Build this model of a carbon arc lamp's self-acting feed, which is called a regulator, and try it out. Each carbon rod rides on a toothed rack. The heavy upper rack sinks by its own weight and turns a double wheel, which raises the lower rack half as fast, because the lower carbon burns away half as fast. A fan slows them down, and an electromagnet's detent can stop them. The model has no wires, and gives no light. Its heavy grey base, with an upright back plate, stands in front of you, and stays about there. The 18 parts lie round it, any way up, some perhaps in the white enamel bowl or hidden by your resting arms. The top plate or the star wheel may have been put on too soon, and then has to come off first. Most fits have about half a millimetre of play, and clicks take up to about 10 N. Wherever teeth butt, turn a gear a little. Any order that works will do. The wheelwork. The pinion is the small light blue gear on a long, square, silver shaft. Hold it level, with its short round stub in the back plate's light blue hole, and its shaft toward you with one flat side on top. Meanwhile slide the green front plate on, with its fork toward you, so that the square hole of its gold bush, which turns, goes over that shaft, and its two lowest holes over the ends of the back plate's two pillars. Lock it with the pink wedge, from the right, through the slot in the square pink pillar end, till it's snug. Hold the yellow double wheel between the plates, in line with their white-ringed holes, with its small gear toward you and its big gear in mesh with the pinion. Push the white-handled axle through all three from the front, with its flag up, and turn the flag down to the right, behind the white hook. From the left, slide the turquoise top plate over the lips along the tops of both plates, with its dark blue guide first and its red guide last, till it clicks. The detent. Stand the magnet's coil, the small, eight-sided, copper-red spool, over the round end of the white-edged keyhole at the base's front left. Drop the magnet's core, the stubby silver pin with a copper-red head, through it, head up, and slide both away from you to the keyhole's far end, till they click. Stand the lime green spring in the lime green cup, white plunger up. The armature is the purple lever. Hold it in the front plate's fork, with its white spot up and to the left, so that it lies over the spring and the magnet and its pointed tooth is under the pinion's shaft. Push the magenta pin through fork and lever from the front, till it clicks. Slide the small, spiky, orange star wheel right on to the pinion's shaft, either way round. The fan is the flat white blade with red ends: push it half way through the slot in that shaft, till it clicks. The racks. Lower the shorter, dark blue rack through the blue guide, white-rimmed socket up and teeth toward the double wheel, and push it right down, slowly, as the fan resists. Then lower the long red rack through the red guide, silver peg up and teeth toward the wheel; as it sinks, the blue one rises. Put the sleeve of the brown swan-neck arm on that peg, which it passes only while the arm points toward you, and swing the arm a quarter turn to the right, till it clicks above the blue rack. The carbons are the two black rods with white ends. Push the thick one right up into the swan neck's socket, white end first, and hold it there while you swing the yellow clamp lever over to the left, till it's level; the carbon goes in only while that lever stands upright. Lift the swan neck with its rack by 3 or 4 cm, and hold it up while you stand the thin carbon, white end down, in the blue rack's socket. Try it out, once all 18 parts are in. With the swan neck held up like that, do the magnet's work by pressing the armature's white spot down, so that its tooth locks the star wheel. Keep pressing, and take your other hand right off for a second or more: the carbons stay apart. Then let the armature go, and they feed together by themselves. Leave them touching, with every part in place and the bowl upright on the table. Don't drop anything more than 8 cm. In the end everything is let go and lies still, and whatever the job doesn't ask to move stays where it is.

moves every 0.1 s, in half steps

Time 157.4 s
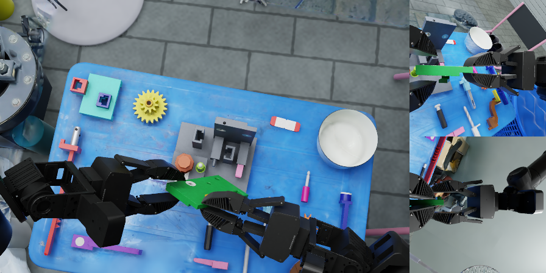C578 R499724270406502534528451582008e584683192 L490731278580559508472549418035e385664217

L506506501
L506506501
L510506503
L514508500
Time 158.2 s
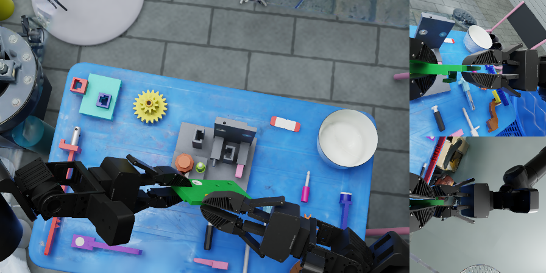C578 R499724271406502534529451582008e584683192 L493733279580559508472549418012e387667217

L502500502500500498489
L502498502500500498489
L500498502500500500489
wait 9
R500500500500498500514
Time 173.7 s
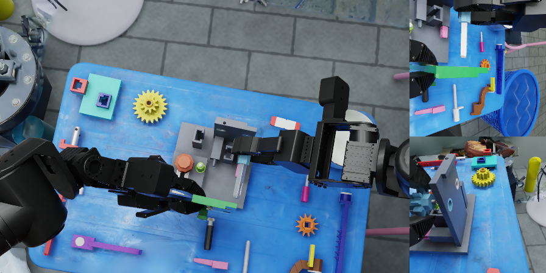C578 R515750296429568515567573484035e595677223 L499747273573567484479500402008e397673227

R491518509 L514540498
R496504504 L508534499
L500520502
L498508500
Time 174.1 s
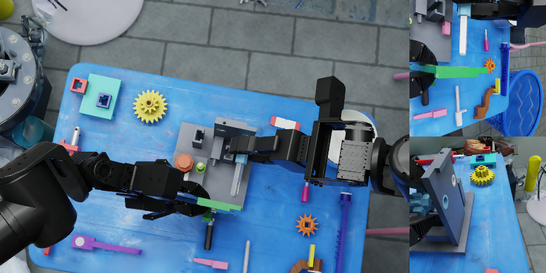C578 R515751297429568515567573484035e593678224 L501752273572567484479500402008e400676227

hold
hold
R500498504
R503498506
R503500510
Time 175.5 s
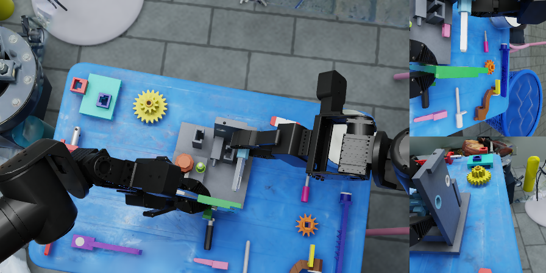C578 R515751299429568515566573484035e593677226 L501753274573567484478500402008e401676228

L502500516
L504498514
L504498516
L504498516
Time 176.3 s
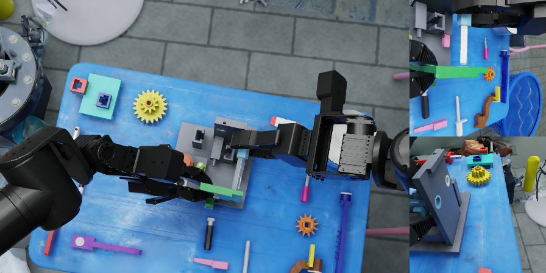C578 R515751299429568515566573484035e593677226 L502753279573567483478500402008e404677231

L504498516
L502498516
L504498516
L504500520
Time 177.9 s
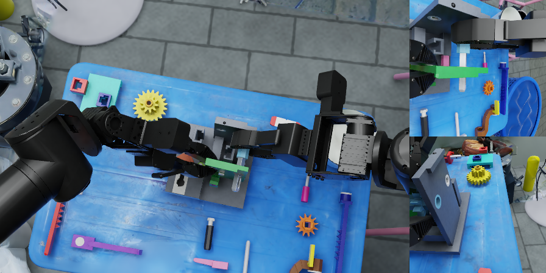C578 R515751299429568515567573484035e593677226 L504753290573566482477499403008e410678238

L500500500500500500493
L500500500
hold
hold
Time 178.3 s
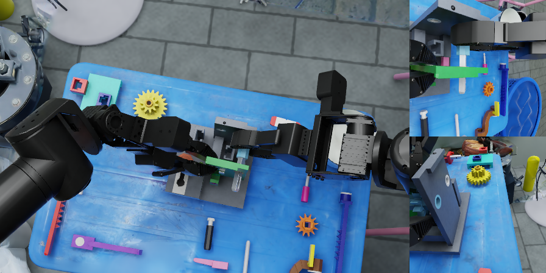C578 R515751299429568515566573484035e593677226 L505753290573566483477500403008e411678239

hold
L500500496
L499500494500498502493
L500500500
L503500508
L504500514
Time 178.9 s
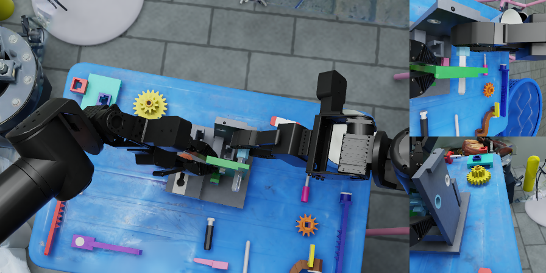C578 R515751299429568515567573484035e593677226 L505753291572567483478499403008e411678239

L504500516
L504500514
L504500516
L504500514
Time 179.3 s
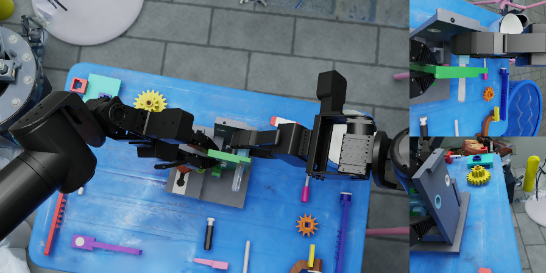C578 R515751299429568515567573484035e593677226 L505753294572567483478499403008e413678241

L503500508
hold
hold
hold
R500500500502500500514
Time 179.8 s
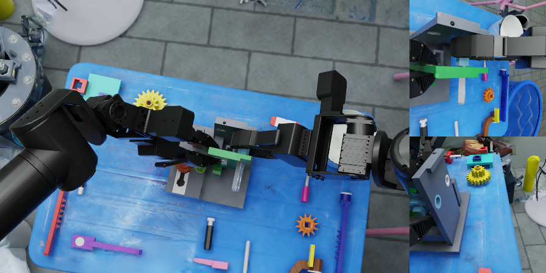C578 R515751299429568515567573484035e593677226 L506753294572567483478499403008e413678241

R500500500502500500508
R500500500500500502505
R502504496
R502504496
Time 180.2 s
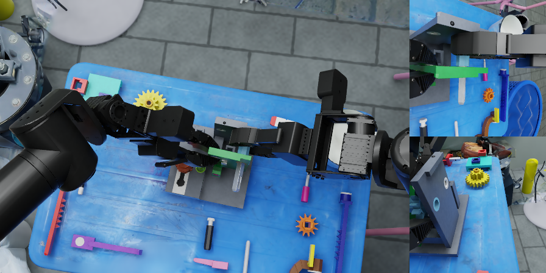C578 R515751300428567516566574484042e594677226 L506753294572567483478499403008e413678241

R502504496
R515490492
R529476489
R564458482502500498500
R590446475502498498500
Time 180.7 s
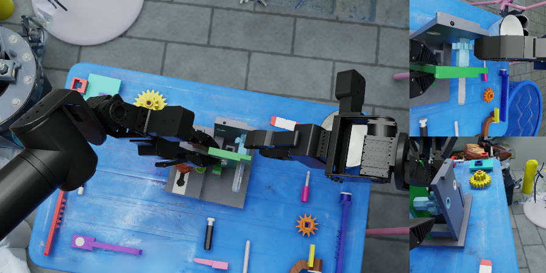C578 R524744297428568516566573485042e600673222 L506753294572567483478499403008e413678241

R604456460509490491500
R601466448518482486500
R541492433526468479500
R486512429533458472500
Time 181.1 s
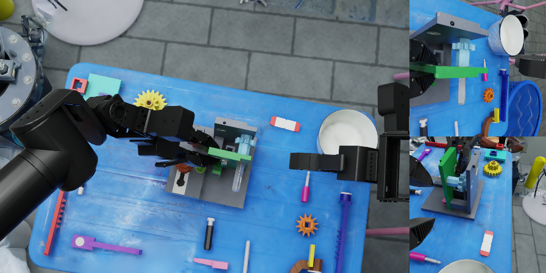C578 R539740288436575516577564509042e612664215 L506753294572567483478499403008e413678241

R449516425533452474500
R451520425531450472500
R449520427527448475500
R449520427525448475500
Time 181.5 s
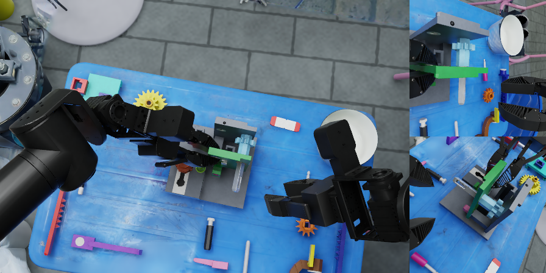C578 R531744275446583513578544545042e613664212 L506753294572567483478499403008e413678241

R450518431525446475500
R448518430521444475500
R445518428520442478500
R448518430518442478500
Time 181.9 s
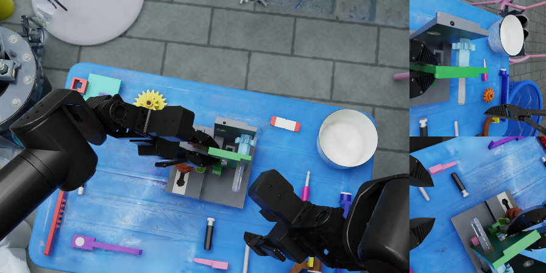C578 R521749260461592509556516582042e608667218 L506753294572567483478499403008e413678241

R447518428515442476500
R448518430514440478500
R451534439510446483500
R458550451506454483500
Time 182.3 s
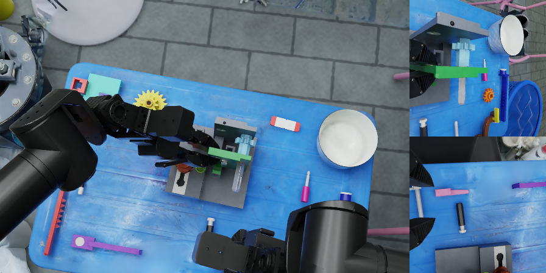C578 R511755248472596505521501598042e599672229 L506753294572567483478499403008e413678241

R474552471503474490500
R485544490500492496500
R498526498
R496508498
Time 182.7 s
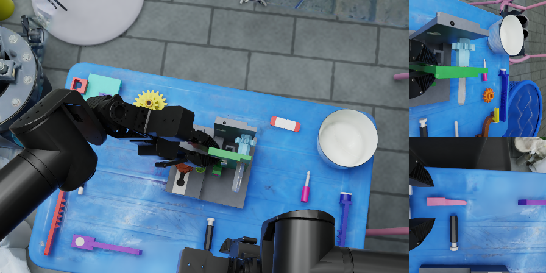C578 R509762245475597503514500599042e593674233 L506753294572567483478499403008e413678241

hold
hold
R494518501500498502500
R490530501
R498524498
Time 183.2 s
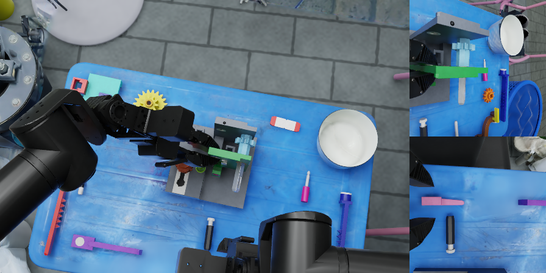C578 R507766245475597503513500599042e593675234 L506753294572567483478499403008e413678241

R496520498
R494520501
R494520499
R496516500500498502500
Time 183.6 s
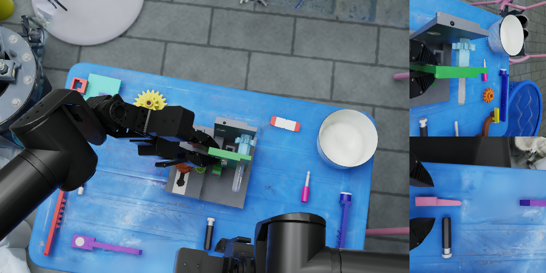C578 R506769245474597503513500599042e591676234 L506753294572567483478499403008e413678241

R496514500
R500516500
R498516500
R496510498
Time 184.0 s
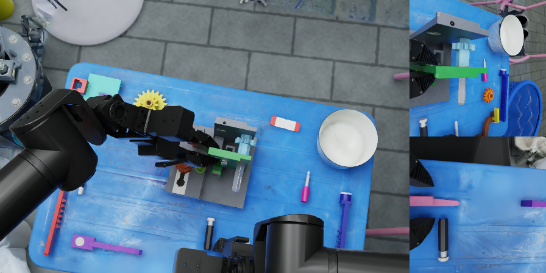C578 R506772246474596503512500599042e590676235 L506753294572567483478499403008e413678241

R500506498500500498460
R500502498500500500460
R500502498500500500469
R502502498500500500488
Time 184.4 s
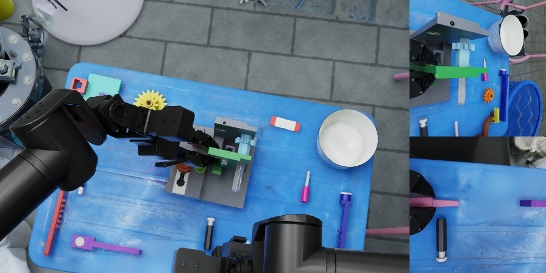C578 R505772246474596504512500599013e590676235 L506753294572567483478499403008e413678241

R502502498500500500488
R502502498500500500488
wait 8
R502476500
R504452500
R524440537500504500490
R549444571502506502490
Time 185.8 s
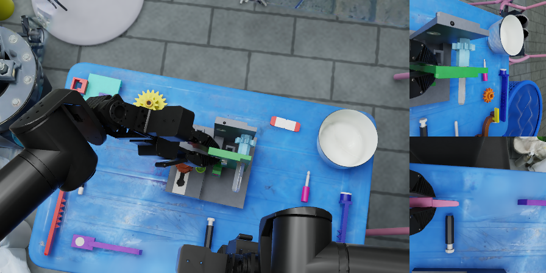C578 R509764249474597503514501599013e594672236 L506753294572567483478499403008e413678241

R573460606506508501490
R579476608502508502490
R583502611502508500490
R586522613504508498490
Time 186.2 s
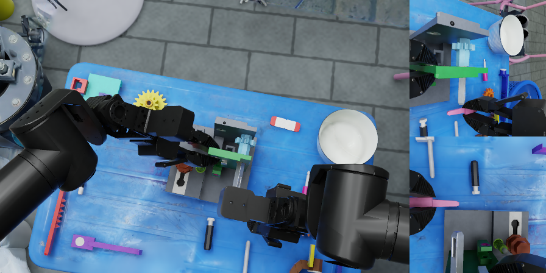C578 R525761270473596505519500598013e604661241 L506753294572567483478499403008e413678241

R575532594504508498490
R562532583502508498490
R520522552
R486508536
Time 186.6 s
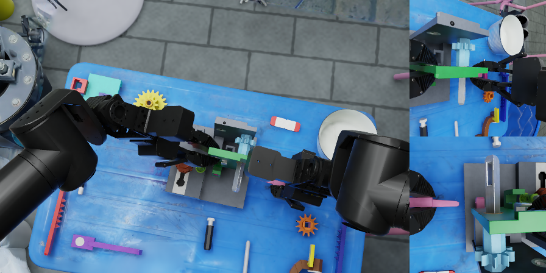C578 R533767284475597507523499597013e605659244 L506753294572567483478499403008e413678241

R473500513
R493498507e498506496
R500498504e501504492
hold
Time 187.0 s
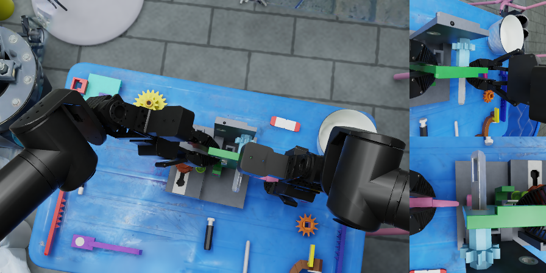C578 R532767285475596507523499597013e603660244 L506753294572567483478499403008e413678241

hold
hold
R494498501
R492498501502500502490
R488498501
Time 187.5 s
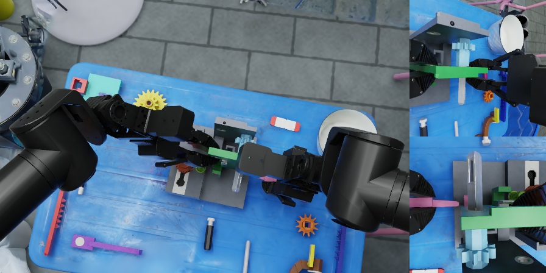C578 R530766285474596508523498597013e603661244 L506753294572567483478499403008e413678241

R486500502
R484500504
R488500503
R488500503
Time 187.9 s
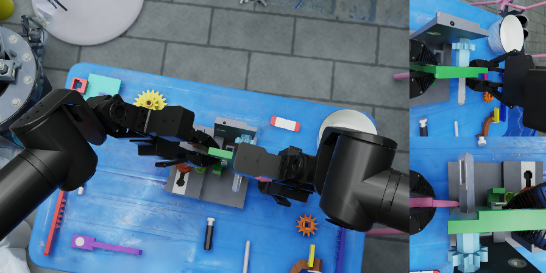C578 R529767285475596508523498597013e601662245 L506753294572567483478499403008e413678241

R485498506
R479498507
R473496507
R469494508
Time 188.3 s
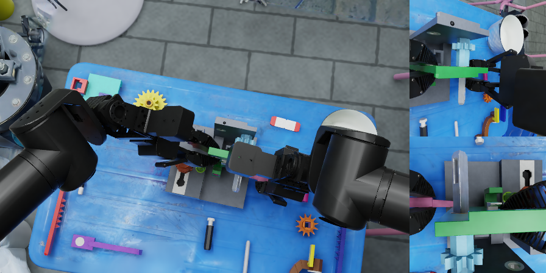C578 R527767285476597507523499597013e599663246 L506753294572567483478499403008e413678241

R471492509
R473492511
R473492513
R473490513
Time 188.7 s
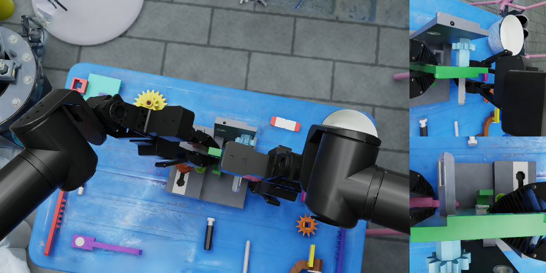C578 R524768285476597507523499597013e597664247 L506753294572567483478499403008e413678241

R473488513
R475486513
R478486515
R500500500500500500490
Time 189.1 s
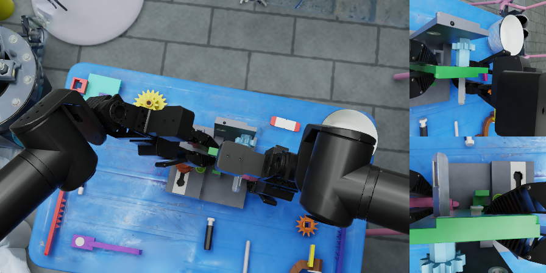C578 R523768285476597507523499597013e596664247 L506753294572567483478499403008e413678241

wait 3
R492498503
R486498504
R483496506
R483496506
R487496508
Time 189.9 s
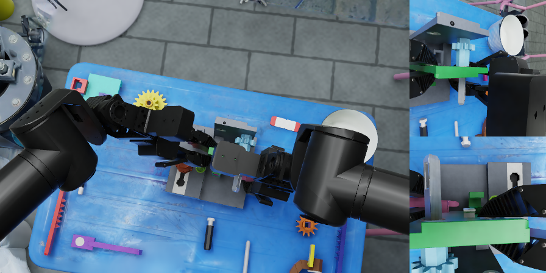C578 R522768285477597506523499597013e595665248 L506753294572567483478499403008e413678241

R489496507
R489494507
R491494507
R491494507
R489494507
R491494507
R491494507
R506496501
R520496498
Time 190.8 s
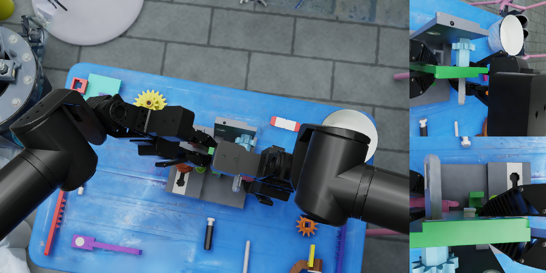C578 R523768285476597506523499597013e595665247 L506753294572567483478500403008e413678241

R530498495
R530500495
R526502495
R519502494
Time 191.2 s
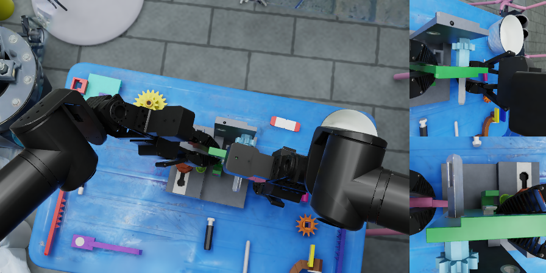C578 R527767285475597507523499597013e600663245 L506753295572567483478500403008e413678241

R518500496500500502490
R518498498501500506490
R520496500501500510490
R517494504504498514490
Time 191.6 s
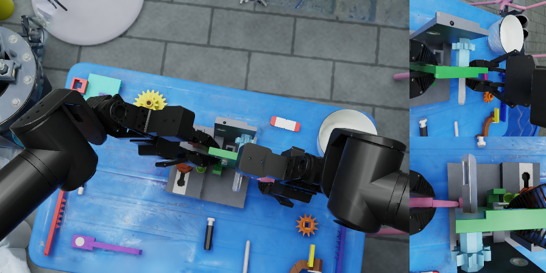C578 R529766285469595508522499597014e604661243 L506753295572567483478500403008e413678241

R518496502504498514490
R518502498
R516506496
R514506498
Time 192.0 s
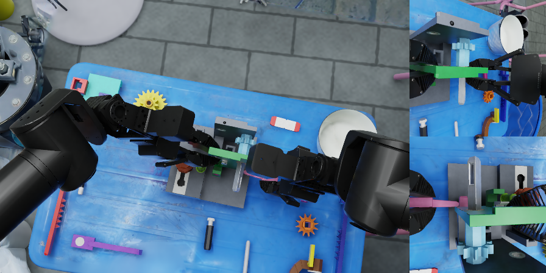C578 R529765286464593509522499598013e607659241 L506753295572567483478500403008e413678241

R514506498
R514506496
R514506496
R510506497
R506504497
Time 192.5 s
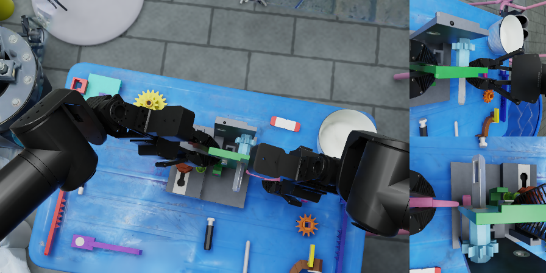C578 R531766286465593509522499598013e607659241 L506753295572567483478500403008e413678241

R504502498
hold
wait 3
R494500499
R488500501
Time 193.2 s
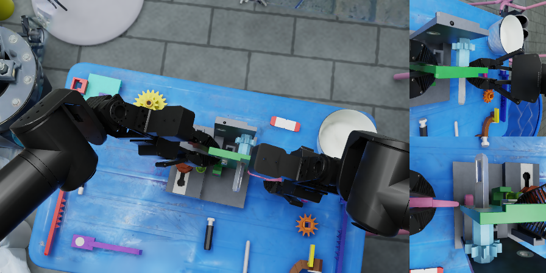C578 R531766285465593509522499598013e607659241 L506753295572567483478500403008e413678241

R480498502
R480498504
R483498508
R481498508
